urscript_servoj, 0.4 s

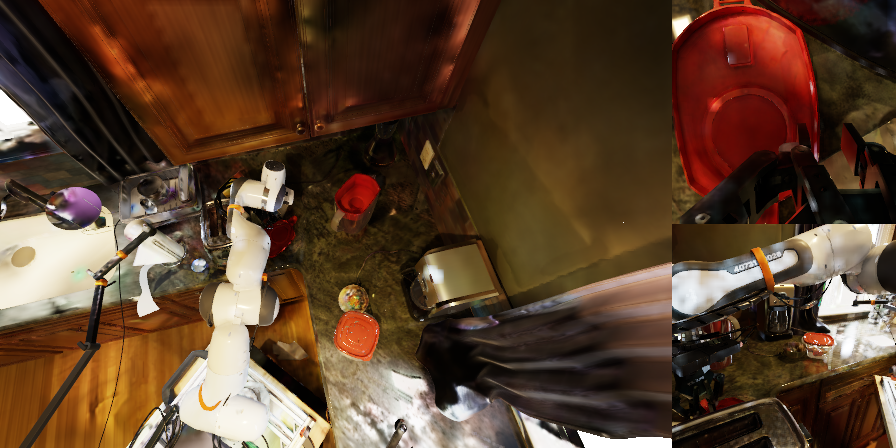R joints 22 47 10 -65 5 101 41, 599 381 71, -27 9 -96, 24 97 3, 27. Camera 291 -193 1324, 34 23 -91, 57 -82 0
servoj([0.3866, 0.8203, 0.1682, -1.1347, 0.0805, 1.7593, 0.7147])
rq_move(173)

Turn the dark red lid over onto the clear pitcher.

servoj([0.3981, 0.8692, 0.1545, -1.0725, 0.0683, 1.7404, 0.7450])
rq_move(174)
